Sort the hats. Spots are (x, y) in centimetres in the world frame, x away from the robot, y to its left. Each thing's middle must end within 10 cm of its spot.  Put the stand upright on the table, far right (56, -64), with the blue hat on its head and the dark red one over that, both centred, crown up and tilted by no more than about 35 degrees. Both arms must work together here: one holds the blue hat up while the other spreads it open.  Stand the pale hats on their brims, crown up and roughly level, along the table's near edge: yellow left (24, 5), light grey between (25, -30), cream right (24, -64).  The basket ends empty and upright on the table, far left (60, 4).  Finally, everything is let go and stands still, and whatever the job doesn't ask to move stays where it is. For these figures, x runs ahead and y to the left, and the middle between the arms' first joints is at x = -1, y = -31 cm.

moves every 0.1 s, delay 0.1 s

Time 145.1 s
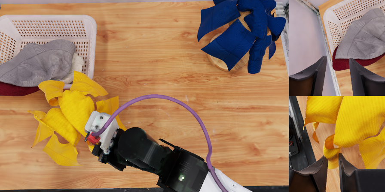C574 R466654260415548523534515593018 L394623315501553585588540474040

R422516485507497506490 L483504495495502510500
R423506486507497509490 L489504493496501505500
R439510490505498509490 L493505491496500502500
R454518494504499507490 L494505491496499500500
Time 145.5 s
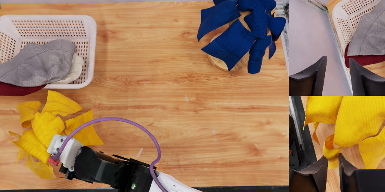C574 R446667252415549519527510596018 L390623317498555584582549470040

R472522500503501506490 L495505491497498499500
R480521503502502505490 L495505492497498498500
R485516503502502506490 L496504493497498498500
R489516501502501505490 L499503495
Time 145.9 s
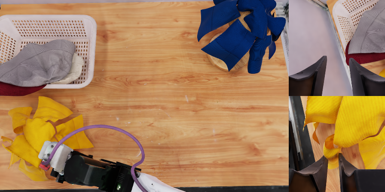C574 R439675251414547519526510596018 L389623315496556583581549470040

R493515499502501503490 L501501497
R494511499
R494506499
R494503499
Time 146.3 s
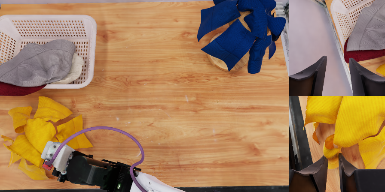C574 R439678251413545519526510596018 L388624314497558581582548469040

R495504498
R495506498
R496506498
R497505499
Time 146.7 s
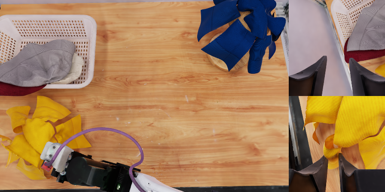C574 R438678251412544520527509596018 L388624314496558581582548469040

R499502501
R500502502
R501502502
R501502502
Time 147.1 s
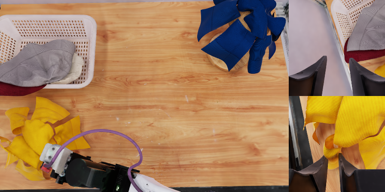C574 R437679250412543520526509596018 L388624314496558581582548469040

R501502502
R501502501
R501502501
R501502501
R501502501
R501502501
R501502501
R501502501
R501502501
R501502501
R501502501
R501502501
R501502501
R501502501499500499529 L500500501501501500522
R501502501499500499529 L500500501501500500522
R501501501500500499526 L500500500500500500515
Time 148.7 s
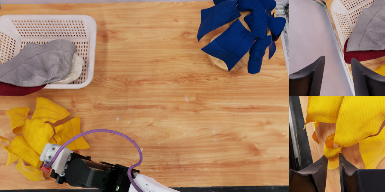C574 R437679251412544520527509596032 L389624314497557582582548469054

R499495498
R497490498 L500502499
R497489499500499503500 L500502499
R497489499500499503500 L500502499
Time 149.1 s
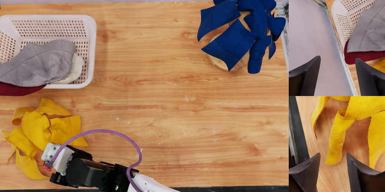C574 R438682251414546521528509596047 L389623315497557582582548470062

R508484496500499503500 L500502499
R520480493 L500502499
R537472490 L500502499
R549466487 L500502499
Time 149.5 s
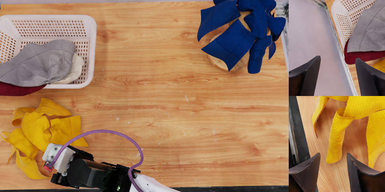C574 R440680250414546521528509596047 L389623315497557582582548470062

R557458493501502502500 L508510500496503501500
R562457500501503501500 L517518502492506502500
R568457509502506498500 L532535505485511503500
R572460515502508495500 L546549507479515505500
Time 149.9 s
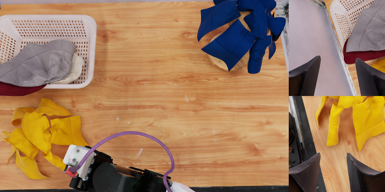C574 R456664250412541525531508595047 L390625315498559581582547467062

R575463516502510493500 L556558508475519506500
R577468516501510492500 L558560506473521508500
R578474516500510490500 L556559504473521509500
R577477516499511489500 L554558503473521509500
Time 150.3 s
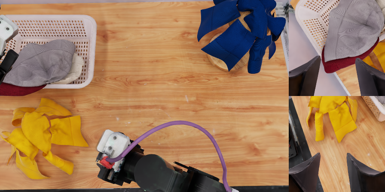C574 R476644258414536536540505591047 L408643320511576563573537442062

R570480514498509489500 L544557501471518508500
R562475512499508491500 L533555500470514506500
R551478508499505492500 L518549498471509505500
R542484504498503493500 L509543494472506504500
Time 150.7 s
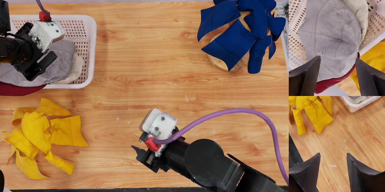C574 R497632267422539549553500585047 L422660326517591539561521424062

R530492500497501494500 L504532489476505503500
R522498498497500495500 L504522487480504503500
R512502495497498496500 L504512483485505502500
R506504494498498497500 L504504483490505502500
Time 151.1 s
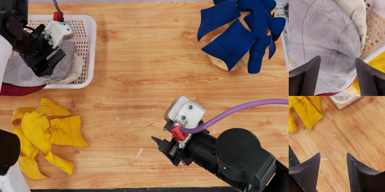C574 R507626270426542553558498582047 L423671329517596520560507420062

R502503494498497499500 L505501484493505502500
R500502495 L505500487495504502500
R500501496 L504500489496504502500
R500500496 L504500490496504501500
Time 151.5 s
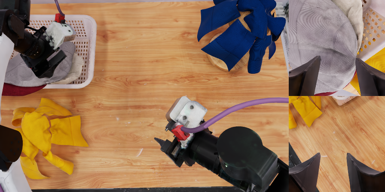C574 R508627269427544552557498582047 L423672327516597516560503420062

R500500496 L503500491497504501500
R500500498 L502499494498503501500
L500499497
hold
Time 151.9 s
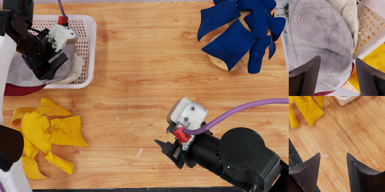C574 R508627268426544550556499583047 L424672326516598513557502418062

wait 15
L501502500
L503505500
L503507500
L504509500
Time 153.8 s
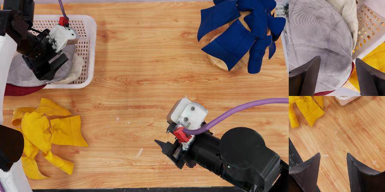C574 R508627268426544550555499583046 L424673325516598512557501418062

L504509501
L504507502
L505507502
L505506502
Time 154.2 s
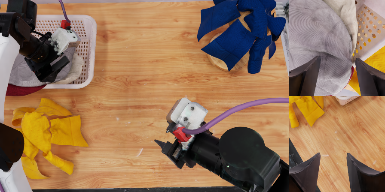C574 R508627268426544550555499583046 L424675325516598511556500417062

L504507502
L504507501
L503504502
L503505502
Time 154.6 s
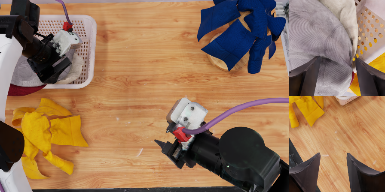C574 R508627268426544550555499583046 L425678325516598510556500417062

L503506502
L503506502
L503504501
L503504501
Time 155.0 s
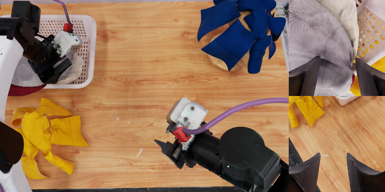C574 R508627268426544550555499583046 L425679325516598511556501417062

L503504501
L503504501
L500500500500500500500
hold
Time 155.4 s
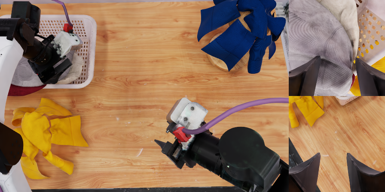C574 R508627268426544550555499583046 L425679325516598512556501417062

hold
hold
R500500500500500500510 L500500500500500500476
R500500500500500500510 L500500500500500500476
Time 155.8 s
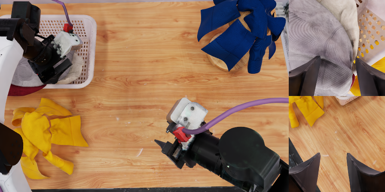C574 R508627268426544550555499583048 L425679325515598512556501417060

R500501500500500499508 L500500500500500500479
L499502500499500500485
L499502500499500500486
L499503500499500500487
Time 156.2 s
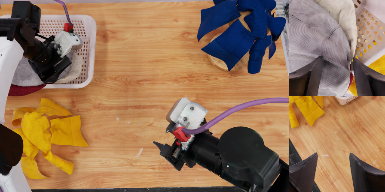C574 R507627269426545550555499583056 L426679325516598513556502417052

L500502500
L500502500
L500503500
R491493504496505501500 L500502500
R482485508492511503500 L500502501
R473476513488516505500 L500495500503500500490
R469469514487519507500 L500488499507500500490
R477472512488519507500 L501476498512500500490
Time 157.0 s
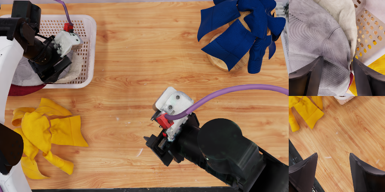C574 R501625272430549552561504579056 L426679325516598512556502417052

R484478509489517506500 L501464496517500500490
R494488503492512504500 L503445493522500500490
R499491499495508503500 L504429492526499500490
R501493497498505502500 L508418492528496498490
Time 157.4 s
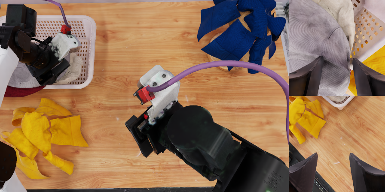C574 R495620275436552557571513569056 L426673322516596522556510418052

R501492497499503502500 L512416493529493497490
R499490497500502503500 L516419492525484492490
R499489498500502503500 L519422490520475487490
R498490498501501503500 L521423491516466481490
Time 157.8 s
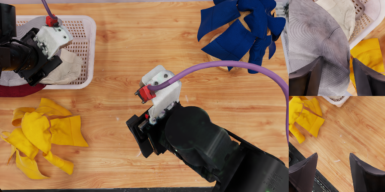C574 R496620275438553557573514567056 L429649319516588545561527426052

R499493499 L523419492515460477490
R500498499 L523424488513457473490
L523432483510455471490
L521448481506455468490
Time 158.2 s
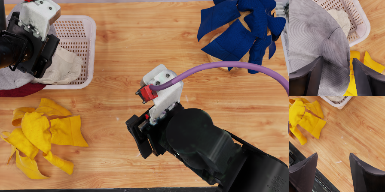C574 R495619275437552558574515566056 L437630317514579560586520453052

L521459483503456466490
L520472484501457464490
L521476486501458463490
L523477486502458462490
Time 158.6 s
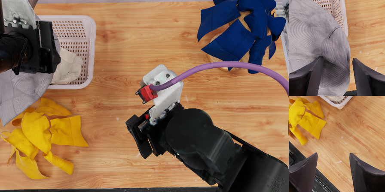C574 R495618275437552558574515566056 L444623312511576564599493490052

L524479488502459461490
L525479492503459461490
L524479495503459461490
L524479497504459461490
